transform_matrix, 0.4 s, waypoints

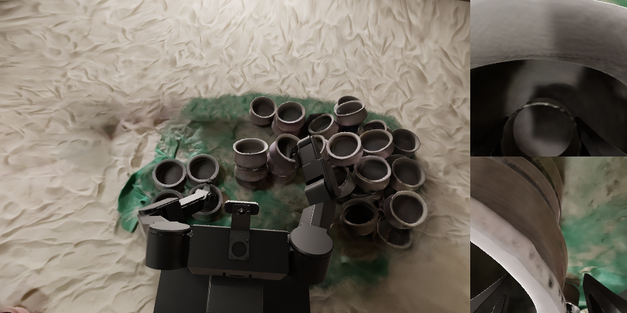R 554 -275 246, 1 30 -95, -95 -30 -10, 62. L 399 172 51, 26 -3 -96, -18 -98 -1, 55. Camera -182 18 1498, 52 1 -86, 5 -100 2
right matrix: 0.314 -0.949 0.012 0.554 -0.907 -0.296 0.299 -0.275 -0.280 -0.104 -0.954 0.246; gripper: 0.062
left matrix: 0.949 -0.179 0.261 0.399 -0.176 -0.984 -0.035 0.172 0.263 -0.013 -0.965 0.051; gripper: 0.055

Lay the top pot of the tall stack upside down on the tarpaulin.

right matrix: 0.308 -0.951 0.009 0.554 -0.909 -0.292 0.298 -0.275 -0.281 -0.100 -0.954 0.246; gripper: 0.000
left matrix: 0.948 -0.188 0.256 0.400 -0.182 -0.982 -0.046 0.173 0.260 -0.002 -0.966 0.051; gripper: 0.068
